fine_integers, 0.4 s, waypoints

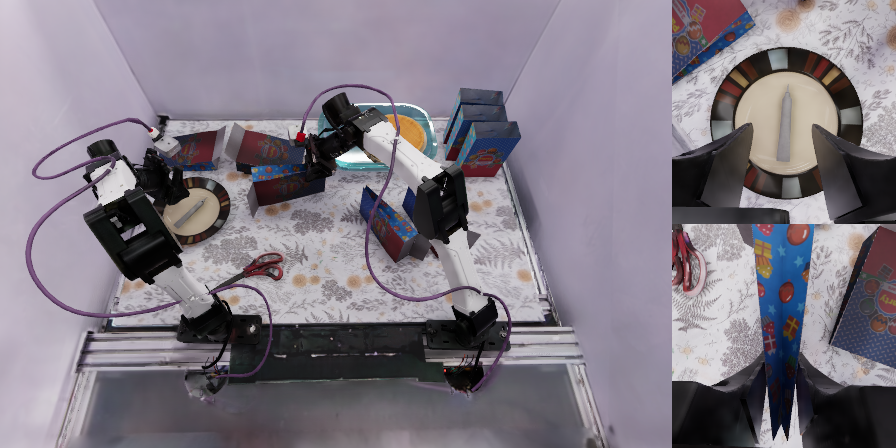R 376 108 155, -15 79 -59, 97 24 6, 23. L 342 446 126, 63 -39 -67, -53 -85 0, 58. Camera -220 27 942, 49 0 -87, 2 -100 1
37610,10845,15521,-14058,-18491,-7862,2341,34214,44625,12637,25808,-7354,11485,5829

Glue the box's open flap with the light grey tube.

37666,10913,16609,-13796,-18856,-8371,0,34215,44612,12643,25788,-7358,11496,5810
